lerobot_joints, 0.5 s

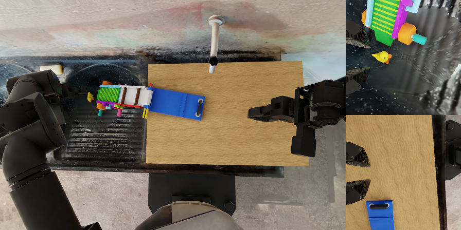R joints 100 -108 -98 -105 0 -49 68, 361 -213 161, -5 41 -91, 18 90 39, 24. L joints 77 153 -15 -51 -12 -35 25, 492 506 -33, 17 -6 -98, -25 96 -10, 39. Camera 281 -5 890, 12 9 -99, 1 -100 -9
{"right_j1.pos": 100.2, "right_j2.pos": -107.8, "right_j3.pos": -98.5, "right_j4.pos": -104.8, "right_j5.pos": 0.5, "right_j6.pos": -49.4, "right_j7.pos": 68.2, "right_grip.pos": 26, "left_j1.pos": 76.5, "left_j2.pos": 152.9, "left_j3.pos": -14.6, "left_j4.pos": -50.8, "left_j5.pos": -11.6, "left_j6.pos": -34.7, "left_j7.pos": 24.7, "left_grip.pos": 42}

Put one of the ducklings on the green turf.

{"right_j1.pos": 100.2, "right_j2.pos": -107.8, "right_j3.pos": -98.5, "right_j4.pos": -104.8, "right_j5.pos": 0.5, "right_j6.pos": -49.4, "right_j7.pos": 68.2, "right_grip.pos": 26, "left_j1.pos": 79.5, "left_j2.pos": 156.3, "left_j3.pos": -13.4, "left_j4.pos": -46.6, "left_j5.pos": -14.1, "left_j6.pos": -38.0, "left_j7.pos": 22.0, "left_grip.pos": 41}
